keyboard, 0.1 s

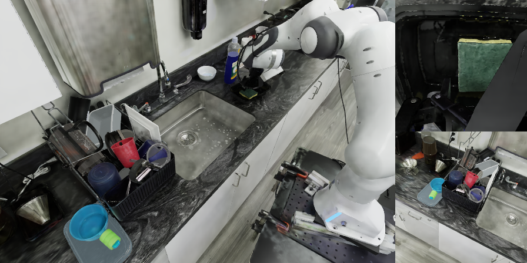R 290 733 1053, -12 98 16, -78 1 -62, 84. Camera 784, 0 72 69, 100 0 0

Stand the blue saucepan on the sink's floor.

> a11 r6 s22 x1
